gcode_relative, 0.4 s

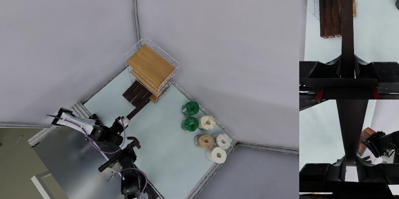R 135 -7 239, 7 66 -75, 9 74 67, 29. L 208 152 195, 79 14 -60, 8 -99 -12, 33. Camera 295 -15 1124, 16 19 -97, 77 -64 0

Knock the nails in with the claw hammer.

T1 G91 G1 X0.0 Y0.0 Z0.0 A0.0 B0.0 C0.0 S0.0
T2 G91 G1 X9.3 Y-2.1 Z52.4 A1.1 B-0.6 C0.1 S0.0
